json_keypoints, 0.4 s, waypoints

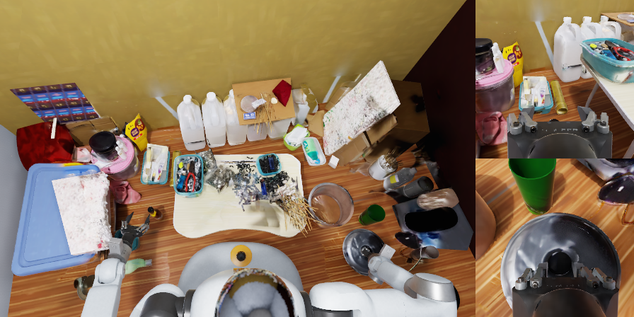R 233 -653 106, 34 -25 -91, -58 -82 0, 40. L 370 451 311, 86 -12 -50, -14 -99 0, 75. Camera 46 39 1593, 43 -2 -90, 0 -100 2
{"right": {"points": [191.2, -623.0, 214.9, 249.8, -628.0, 106.1, 215.2, -677.3, 106.4]}, "left": {"points": [266.8, 465.3, 370.6, 363.0, 403.7, 310.6, 376.3, 497.3, 310.4]}}

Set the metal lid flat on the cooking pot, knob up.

{"right": {"points": [208.4, -609.5, 312.8, 255.9, -630.2, 204.1, 244.6, -646.7, 204.1]}, "left": {"points": [266.7, 465.0, 370.4, 362.9, 403.0, 310.5, 376.3, 497.6, 310.4]}}
